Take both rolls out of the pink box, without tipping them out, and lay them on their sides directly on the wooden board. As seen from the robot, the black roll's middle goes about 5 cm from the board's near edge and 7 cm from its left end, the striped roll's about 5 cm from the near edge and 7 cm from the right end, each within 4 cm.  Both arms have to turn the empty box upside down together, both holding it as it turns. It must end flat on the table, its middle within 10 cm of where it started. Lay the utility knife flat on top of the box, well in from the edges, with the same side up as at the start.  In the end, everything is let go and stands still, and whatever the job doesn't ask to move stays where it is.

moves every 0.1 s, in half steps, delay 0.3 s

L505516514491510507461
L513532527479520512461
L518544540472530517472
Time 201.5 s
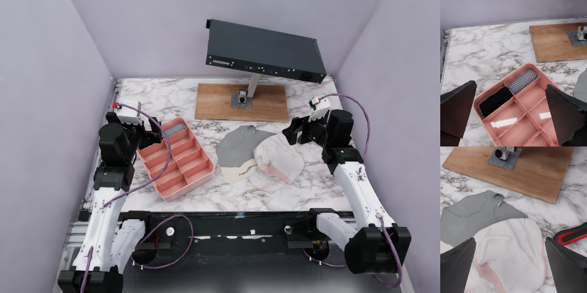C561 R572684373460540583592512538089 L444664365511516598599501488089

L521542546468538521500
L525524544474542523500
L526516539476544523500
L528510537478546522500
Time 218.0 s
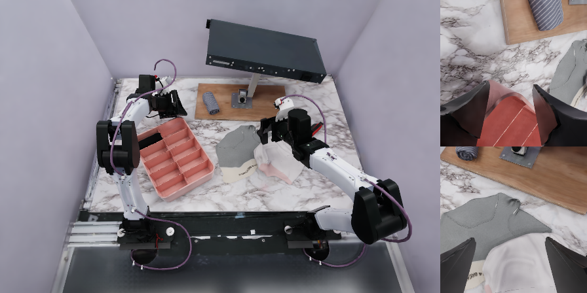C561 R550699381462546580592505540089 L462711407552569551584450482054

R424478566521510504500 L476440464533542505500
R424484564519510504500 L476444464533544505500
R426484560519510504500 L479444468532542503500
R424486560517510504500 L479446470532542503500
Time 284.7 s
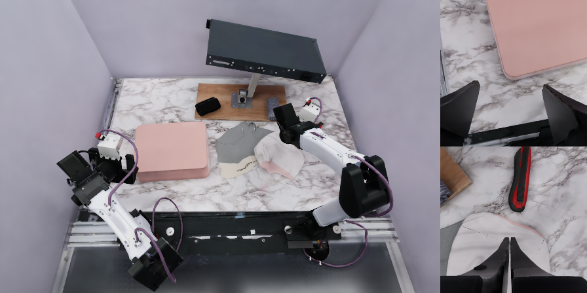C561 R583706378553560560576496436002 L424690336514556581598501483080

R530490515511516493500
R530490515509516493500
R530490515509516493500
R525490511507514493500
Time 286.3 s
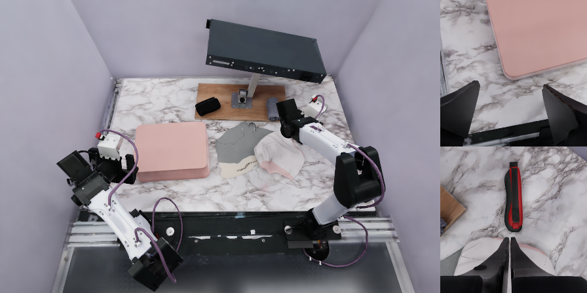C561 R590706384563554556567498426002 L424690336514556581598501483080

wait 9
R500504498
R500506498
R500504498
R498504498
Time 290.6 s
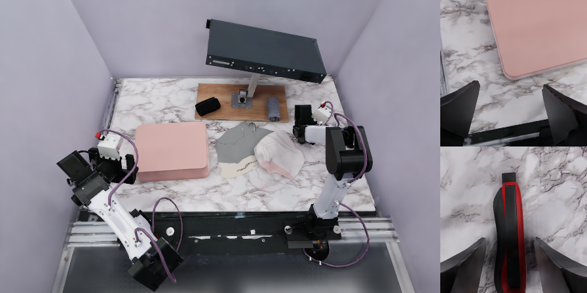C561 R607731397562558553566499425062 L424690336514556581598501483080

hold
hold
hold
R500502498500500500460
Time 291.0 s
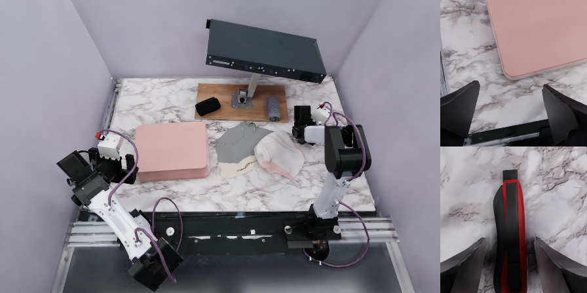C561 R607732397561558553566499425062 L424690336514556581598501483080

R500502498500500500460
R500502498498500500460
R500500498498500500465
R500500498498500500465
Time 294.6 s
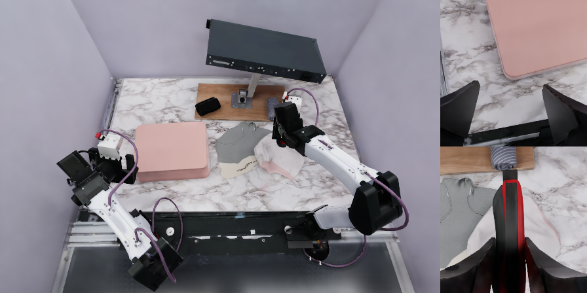C561 R563698377510565576600495492036 L424690336514556581598501483080

R402446504517466512490
R394444507518464514490
R390444507518464514490
R394446507518466514490
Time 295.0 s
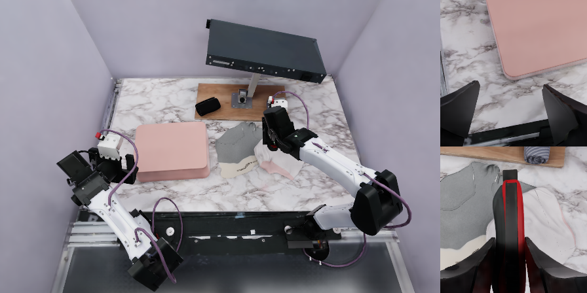C561 R552698373496566575599495510036 L424690336514556581598501483080

R388444510518466514490
R385444512520468516490
R381444514520468518490
R377446513520468518490
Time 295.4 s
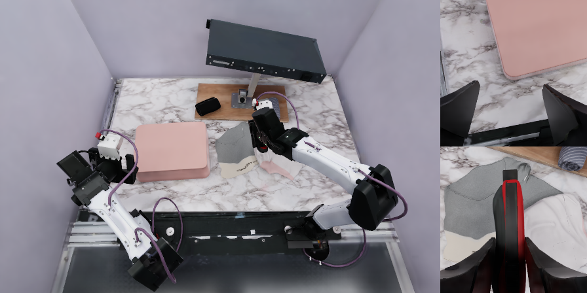C561 R539698370484567572596495526036 L424690336514556581598501483080

R375444513518468520490
R371442514518470520490
R369440514518470522490
R370440510518468522490
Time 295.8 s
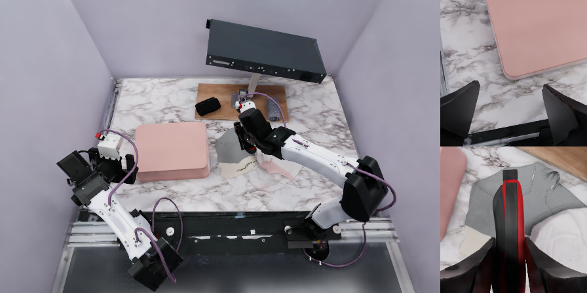C561 R526698369473568568591495541036 L424690336514556581598501483080

R370442510516468522490
R370442508516468522490
R368440508516468522490
R368442504516468522490
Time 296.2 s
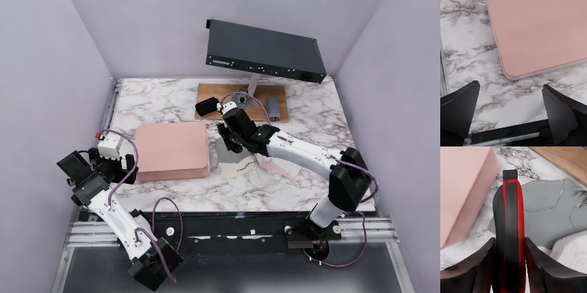C561 R511699368463568563584496554036 L424690336514556581598501483080

R367440502516468522490
R367440502514468523490
R369440500514466523490
R371442497512466521490
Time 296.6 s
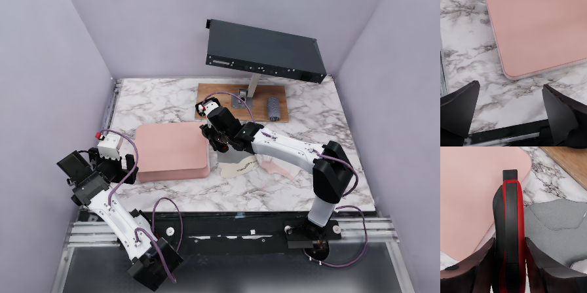C561 R496699368453568557576497565036 L424690336514556581598501483080

R375446493510466519490
R376448491510466517490
R379462493510468517490
R383474496510472517490
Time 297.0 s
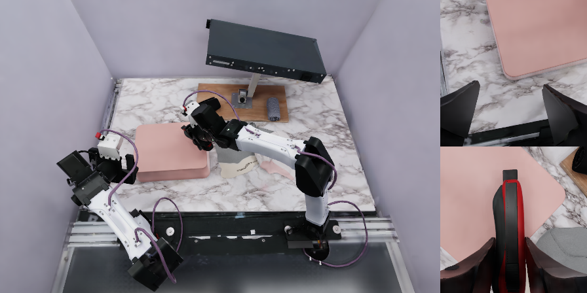C561 R480698368444566550566499575036 L424690336514556581598501483080

R395478499508476517490
R412494505508482515490
R427496510510488517490
R437494513510492517490
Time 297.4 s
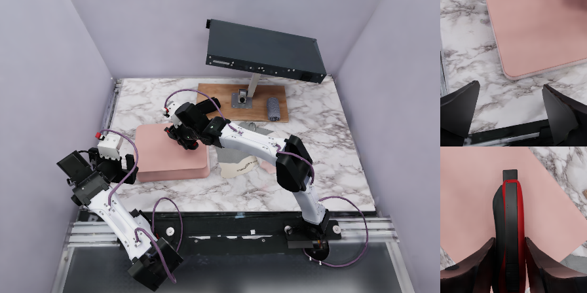C561 R465701368437566542555499583036 L424690336514556581598501483080

R439482512512494521490
R441470512513494525490
R450472507512494523490
R458480502512494521490
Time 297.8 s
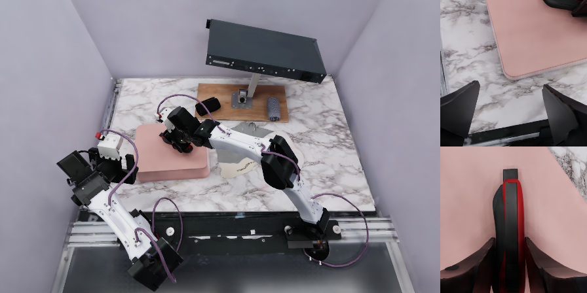C561 R460710369438569538552500586036 L424690336514556581598501483080

R462484502510496519490
R466490500510496517490
R468496497508496515490
R470500497507496513490
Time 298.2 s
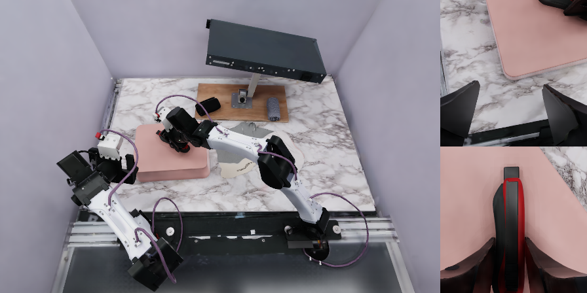C561 R457710371435566539551500586036 L424690336514556581598501483080

R471506495505496512490
R475506495505496510490
R475506493505496510490
R477508492505496510490
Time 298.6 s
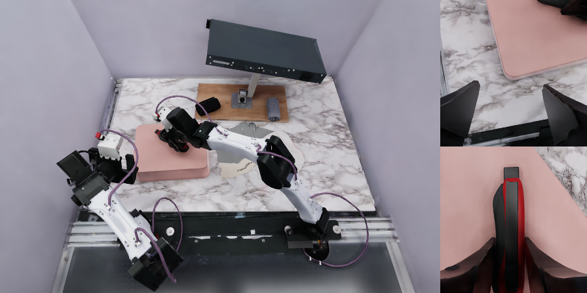C561 R456710371434563540551500586036 L424690336514556581598501483080

R477508492505496508490
R479508490503496508490
R481508490503496506490
R481506490503496506490
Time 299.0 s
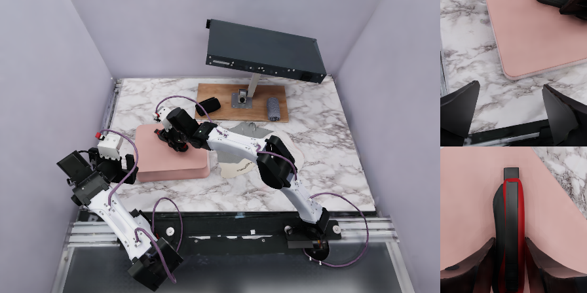C561 R455710372433562540551500586036 L424690336514556581598501483080

R485506492500496504490
R489506491
R495506492
R499508494
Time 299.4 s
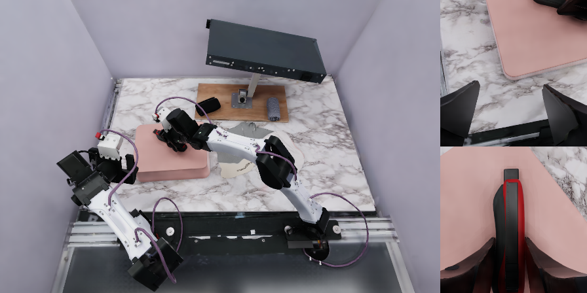C561 R454710372431560541551499586036 L424690336514556581598501483080

R502508496
R502508496
R502508496498498498535
R502506496498500498535
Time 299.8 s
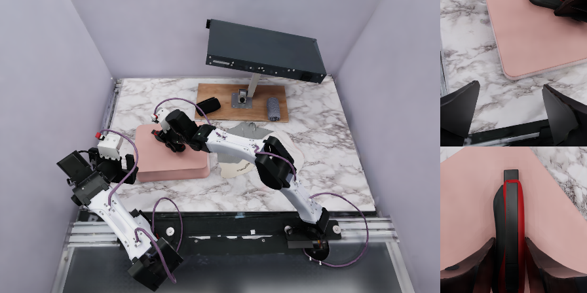C561 R452710371430558541550499587036 L424690336514556581598501483080

R502506496498500498533
R506506497
R508506499
R508506499
R508506499
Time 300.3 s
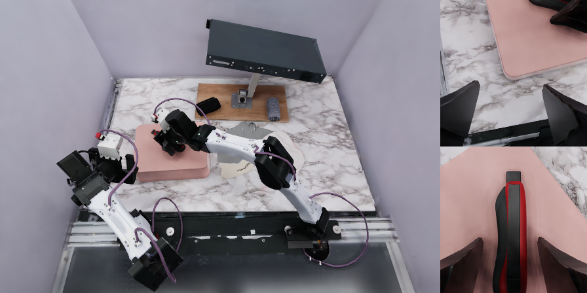C561 R452710371429558540549500587070 L424690336514556581598501483080

R508506499
R508506499
R515484494
R525462489
R544440477
R559418470
R576396462
R579374464505500506500
R575352468509502513500
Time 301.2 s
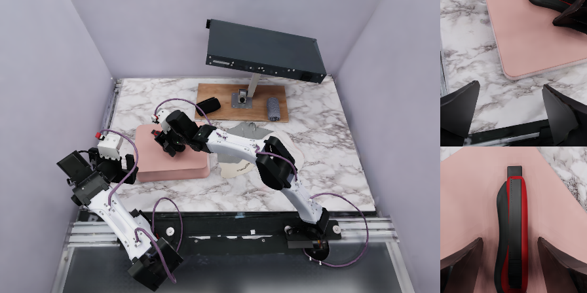C561 R454710369431561539549501587070 L424690336514556581598501483080

R543350487514502523500
R539342492517502526500
R518370502517502524500
R513398507514502521500
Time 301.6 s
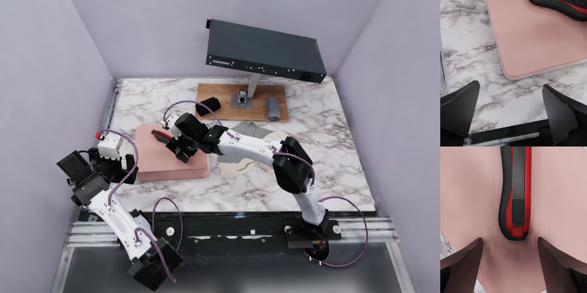C561 R468707360437570534549501587070 L424690336514556581598501483080

R497410514514502521500
R494418517514502521500
R492416517514502523500
R490414519514502523500
